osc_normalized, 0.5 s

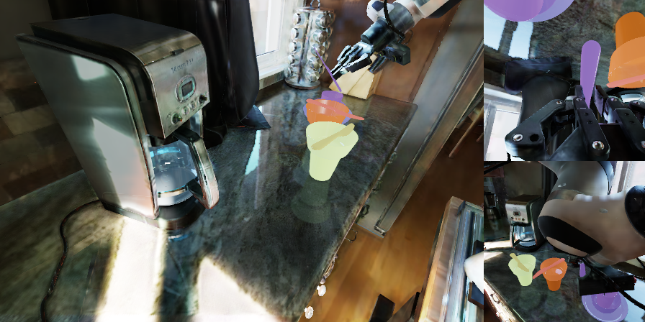R 533 -223 195, 48 50 -72, -72 69 -1, 15. Camera 256 535 420, 52 -60 -61, -75 -66 1

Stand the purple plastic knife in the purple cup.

[0.164, -0.458, -0.048, 0.151, -0.216, -0.311, 0.99]
